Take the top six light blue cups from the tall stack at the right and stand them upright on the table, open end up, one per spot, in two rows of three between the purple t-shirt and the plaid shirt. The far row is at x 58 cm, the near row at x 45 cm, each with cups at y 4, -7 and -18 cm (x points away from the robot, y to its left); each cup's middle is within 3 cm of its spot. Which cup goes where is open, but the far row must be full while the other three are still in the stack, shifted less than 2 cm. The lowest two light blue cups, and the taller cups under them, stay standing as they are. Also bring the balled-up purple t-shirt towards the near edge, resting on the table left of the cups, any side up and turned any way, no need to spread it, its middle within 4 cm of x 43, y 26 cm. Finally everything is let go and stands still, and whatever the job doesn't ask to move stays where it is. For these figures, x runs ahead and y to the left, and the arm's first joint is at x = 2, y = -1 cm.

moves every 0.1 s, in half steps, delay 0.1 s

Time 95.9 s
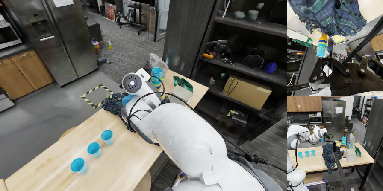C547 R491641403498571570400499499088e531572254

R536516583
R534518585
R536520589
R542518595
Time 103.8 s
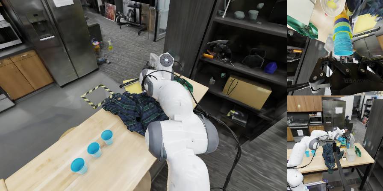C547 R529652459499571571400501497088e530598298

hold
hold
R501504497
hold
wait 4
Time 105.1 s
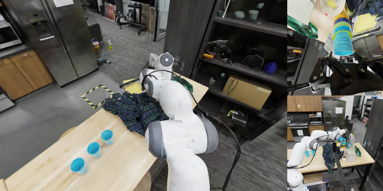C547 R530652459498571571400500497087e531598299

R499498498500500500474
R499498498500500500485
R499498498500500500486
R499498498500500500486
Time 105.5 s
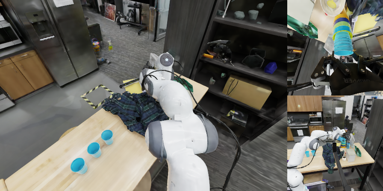C547 R529652459498571571400500497074e531598298

R499498498500500500486
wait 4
R501490497
R501482497
R501458497
R501438497
R502406499
R502384499
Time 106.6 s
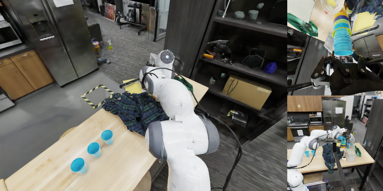C547 R529646459498571571400500497074e531597297

R504380500
R507386502
R510428503
R511466507
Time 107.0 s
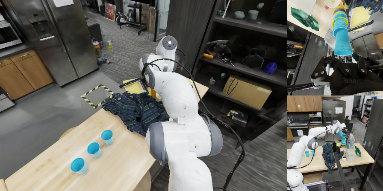C547 R528627458497571571400499496074e531595295

R510496509
R510508509
R510510509
R511508511
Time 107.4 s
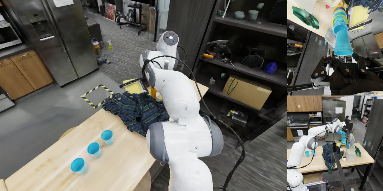C547 R528624458497571571400499496074e531594295

R508508510
R505504509
R501502508
R500498504
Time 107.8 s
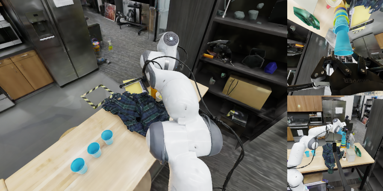C547 R530625458498571570400500496074e531595296

R497496503
R498498501
hold
hold
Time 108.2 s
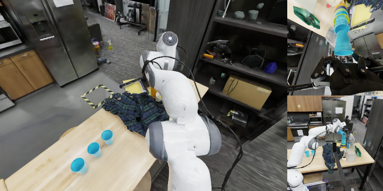C547 R529625459498571571400501497074e531596297

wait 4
R490500478
R480500458498502501490
R470502432498504501490
R461502408501506502490
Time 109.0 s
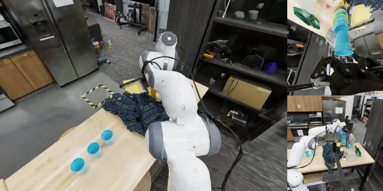C547 R528625458499571571400501498074e530595295

R458502388501506502490
R471504402
R473510395496504501490
R475514390498506501490
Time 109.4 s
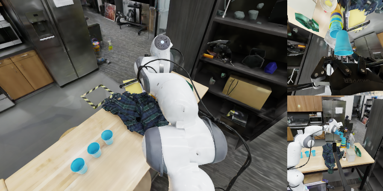C547 R522625450501570571400501501074e528587287

R469520383499508503490
R469518396499506503490
R466522393499506503490
R467524391499506503490
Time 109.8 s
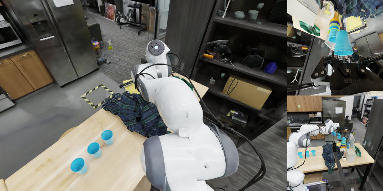C547 R518626439505571570400501505074e527581278

R465530385501506504490
R469526401
R467528397500504504490
R467528395500506504490
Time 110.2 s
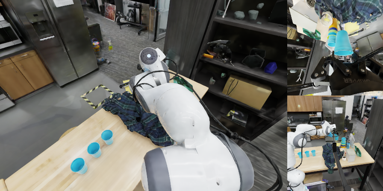C547 R513630428508571570400502510074e528577269

R462530388501508504490
R467524401501506504490
R466526399500506504490
R465526396500506504490
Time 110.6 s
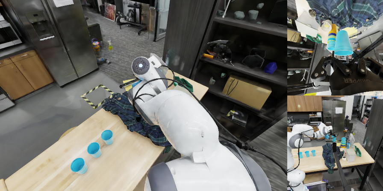C547 R508634417512570570401502515074e529574261

R460530389499508503490
R467524401499506503490
R466524399497506503490
R469524394496508501490
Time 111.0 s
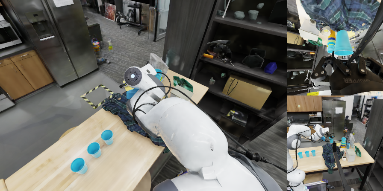C547 R503637407514570570402500519074e531572254

R466528387498510501490
R470524402498508501490
R469524401498508501490
R472526397497508499490
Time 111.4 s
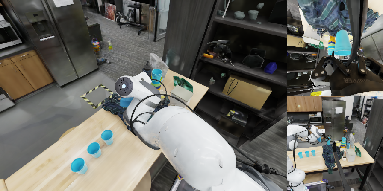C547 R498641396517570569403500524074e532570248

R467528391497510499490
R475524405499506498490
R474524403499506498490
R475524400499508498490
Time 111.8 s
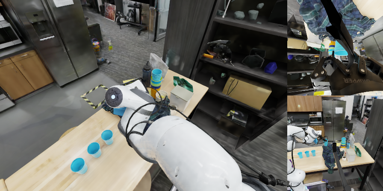C547 R493645386520571568404500528074e533570242

R471528394499510498490
R475522407499508498490
R475522405499506498490
R477524404499506498490
